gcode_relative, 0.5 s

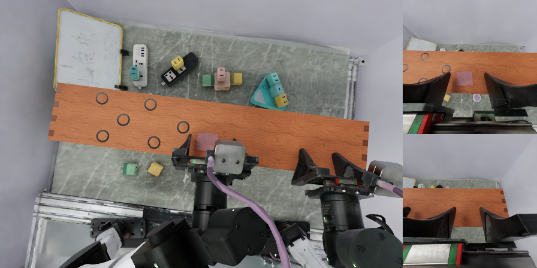R 291 -237 413, 93 -9 -35, -9 -100 1, 66. L 315 -18 399, 93 -6 -36, -7 -100 -2, 91. Camera 298 8 853, 7 -1 -100, 2 -100 1

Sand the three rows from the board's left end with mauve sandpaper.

T1 G91 G1 X-0.2 Y0.6 Z0.7 A-0.1 B-0.1 C-0.1 S66.4
T2 G91 G1 X-5.3 Y7.9 Z-4.8 A-0.2 B0.0 C1.4 S64.6
